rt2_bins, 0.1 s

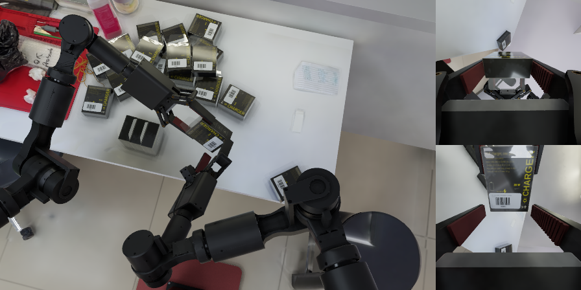R 457 -46 179, 87 -13 -48, 35 -53 78, 84. L 495 4 197, -29 -85 -44, 35 -52 78, 74. Camera 208 -105 1130, 26 6 -96, 23 -97 0

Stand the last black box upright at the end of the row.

0 127 128 128 128 128 128 0 128 129 129 128 128 128 49
